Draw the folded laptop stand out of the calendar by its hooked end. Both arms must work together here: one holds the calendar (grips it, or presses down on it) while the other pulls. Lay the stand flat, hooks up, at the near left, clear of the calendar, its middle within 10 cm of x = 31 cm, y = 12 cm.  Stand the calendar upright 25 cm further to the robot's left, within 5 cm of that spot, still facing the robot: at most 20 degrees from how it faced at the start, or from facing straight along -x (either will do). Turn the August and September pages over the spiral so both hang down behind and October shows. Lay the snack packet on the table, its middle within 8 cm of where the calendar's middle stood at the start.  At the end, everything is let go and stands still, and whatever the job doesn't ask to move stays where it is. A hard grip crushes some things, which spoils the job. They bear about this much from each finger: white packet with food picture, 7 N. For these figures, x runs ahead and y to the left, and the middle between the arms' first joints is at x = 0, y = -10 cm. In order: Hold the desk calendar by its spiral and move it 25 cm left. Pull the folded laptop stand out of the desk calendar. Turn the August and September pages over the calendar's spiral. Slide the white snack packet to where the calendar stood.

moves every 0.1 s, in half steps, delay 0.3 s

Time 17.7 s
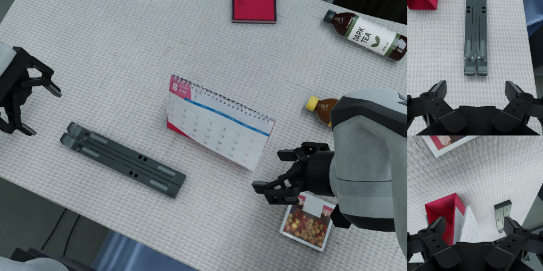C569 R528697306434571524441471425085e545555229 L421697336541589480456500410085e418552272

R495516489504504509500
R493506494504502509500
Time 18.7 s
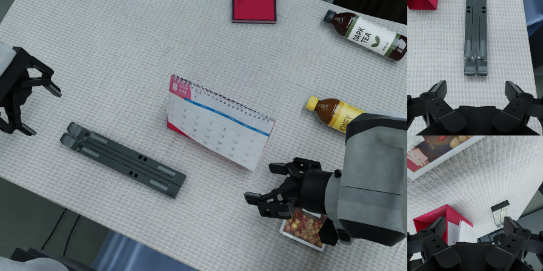C569 R525704303427561530441465427085e550560236 L421697336541589480456500410085e418552272

R500494500
R500494500
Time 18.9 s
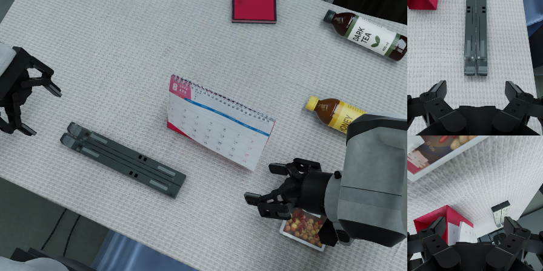C569 R525704303427561530441465427085e551560236 L421697336541589480456500410085e418552272

hold
hold
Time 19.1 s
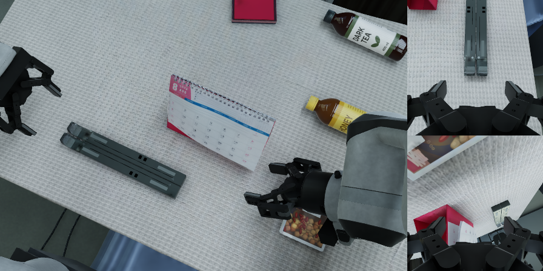C569 R525704303427561530441465427085e551560236 L421697336541589480456500410085e418552272

hold
hold
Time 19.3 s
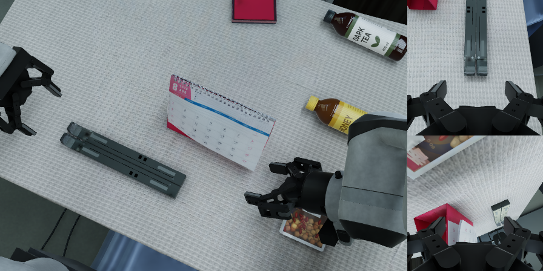C569 R525703303427561531441465427085e551560236 L421697336541589480456500410085e418552272

R483508497
R468518493
R460518499
R467510511
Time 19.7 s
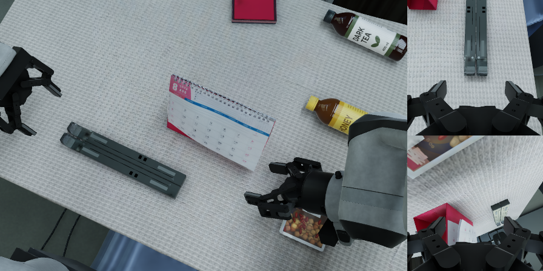C569 R524703303427560531441466427085e550560236 L421697336541589480456500410085e418552272

R481490522
R488484521
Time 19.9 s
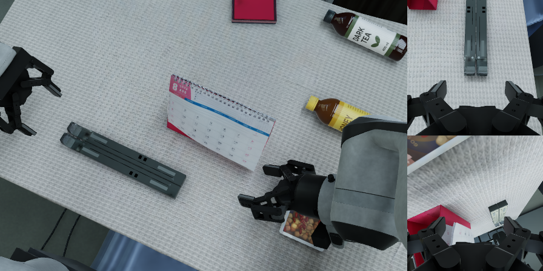C569 R520705302426560531441465427085e550560237 L421697336541589480456500410085e418552272

R488478512498502501500
R486480504496500502500
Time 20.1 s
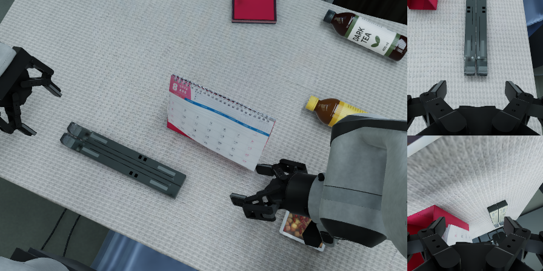C569 R518705303426560531441466427085e549560238 L421697336541589480456500410085e418552272

R480472490482500508500
R478464481469500514500
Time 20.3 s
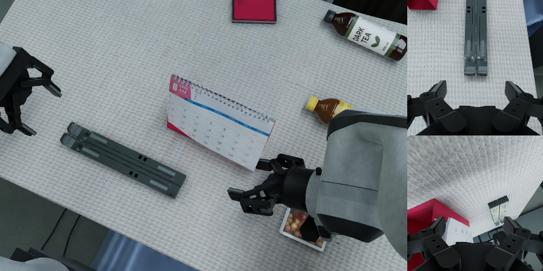C569 R517703305426560532441466427085e548560237 L421697336541589480456500410085e418552272

R482440475466498516500
R486422475467498515500
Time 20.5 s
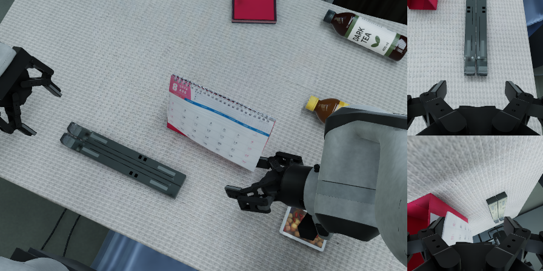C569 R515701305426559530441462429085e547559235 L421697336541589480456500410085e418552272

R491404476467498515500
R492398477467498513500
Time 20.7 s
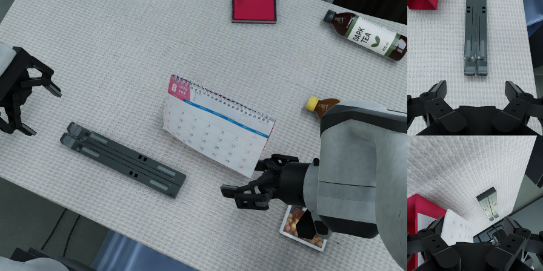C569 R512696303422558523443451434085e545557232 L421697336541589480456500410085e418552272

R499396487479498507500
R504394500495498503500
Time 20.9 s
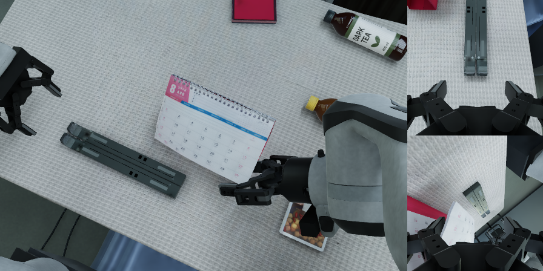C569 R511687301419556517447440440085e543554226 L421697336541589480456500410085e418552272

R513400523512500492500
R520410537525500486500
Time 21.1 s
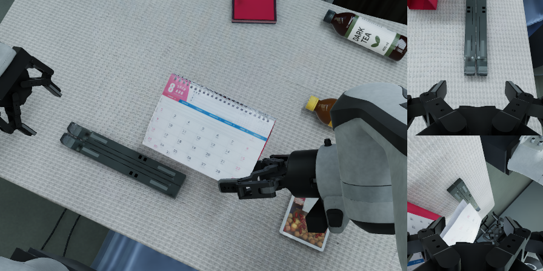C569 R510677299416553510450432446085e540552218 L421697336541589480456500410085e418552272

R524440553525502486500
R526466556521500488500
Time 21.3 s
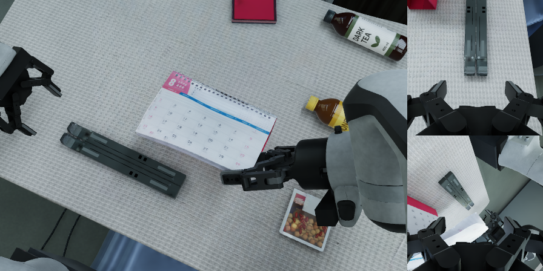C569 R511665300416553511450433445085e536550210 L421697336541589480456500410085e418552272

R528484555520500491500
R529494562518500492500
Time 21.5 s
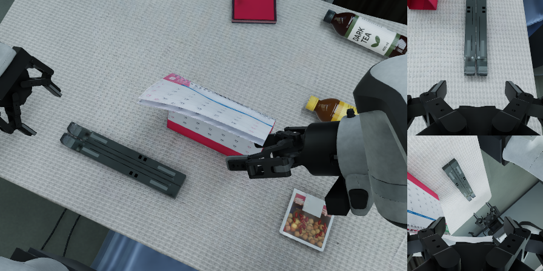C569 R513656304419556516447441439085e533549204 L421697336541589480456500410085e418552272

R529504562516500492500
R527514563514500491500
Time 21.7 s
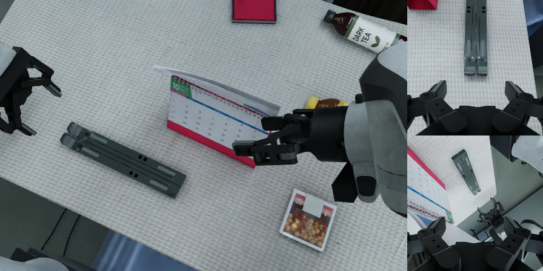C569 R516653310421558521444448435085e533549203 L421697336541589480456500410085e418552272

R517508541509500496500
R511510528505500497500
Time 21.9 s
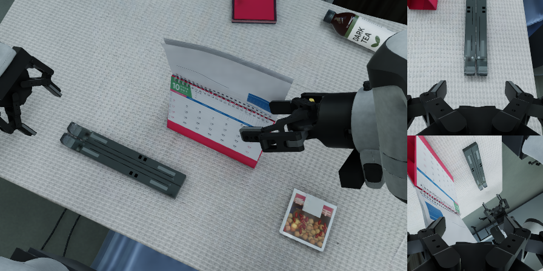C569 R519652316423559525443455432085e534549206 L421697336541589480456500410085e418552272

R510516526505500497500
R513522532
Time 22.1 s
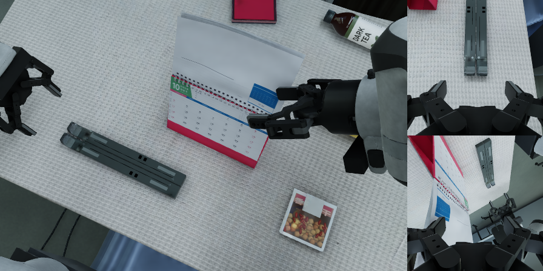C569 R522654322425560528442459430085e536550210 L421697336541589480456500410085e418552272

R509518524504500498500
R507512519
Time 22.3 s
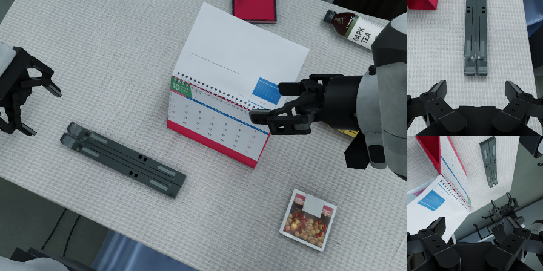C569 R523654324425560529441461429085e537550212 L421697336541589480456500410085e418552272

R505510515503500497500
R505510515
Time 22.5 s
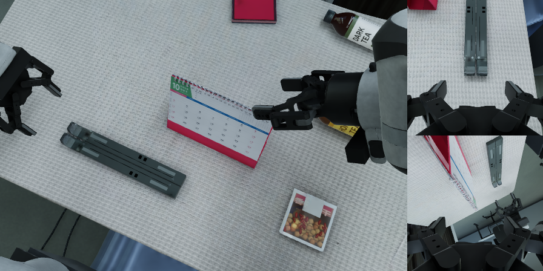C569 R524657326425560530441462428085e539551215 L421697336541589480456500410085e418552272

R505510515
R505510515502500499500
